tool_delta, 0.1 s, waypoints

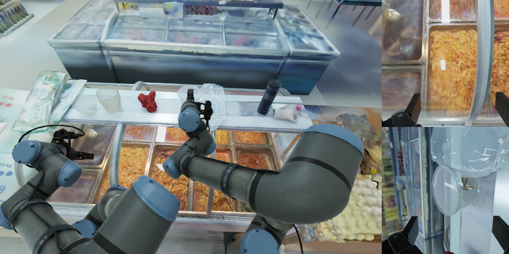R 11 649 670, 4 53 85, -2 85 -53, 87. L -492 772 426, 1 89 45, 100 1 -4, 88. Camera 1406, 2 78 62, 100 -2 0

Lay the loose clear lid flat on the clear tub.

done
